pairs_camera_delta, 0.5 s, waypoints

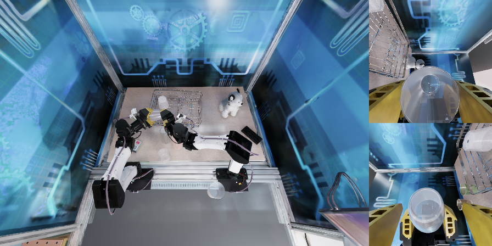R -128 -40 816, -60 -68 42, 1 52 86, 91. L -189 -51 813, 71 -61 35, -1 -50 -87, 71. Camera 953, 0 -51 -86

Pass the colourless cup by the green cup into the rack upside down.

R: position x=-8 y=-8 z=-6 rotation rx=+0.3 ry=-0.8 rz=+0.9 grip=+1 | L: position x=+0 y=+0 z=+1 rotation rx=-0.2 ry=+0.0 rz=+0.0 grip=-41
